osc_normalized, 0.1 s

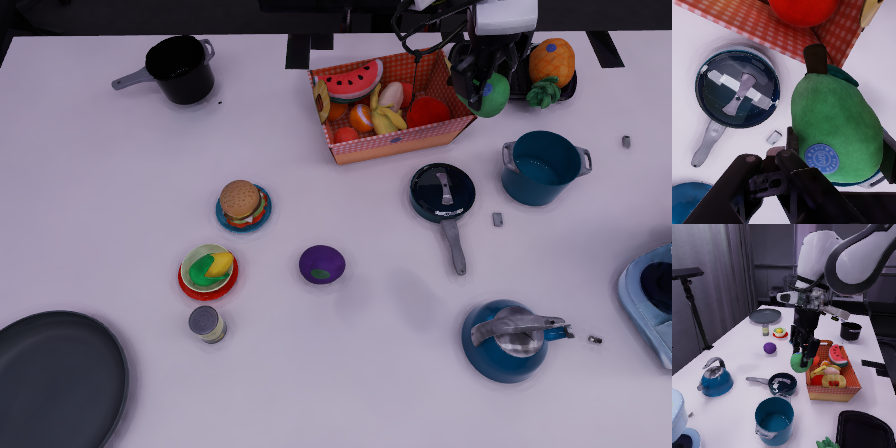R 585 97 191, 6 20 -98, -62 78 12, 56. Camera 1074 -137 721, -45 0 -89, 1 100 0

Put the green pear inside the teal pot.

[0.047, 0.138, -0.045, 0.024, -0.039, 0.021, 0.64]
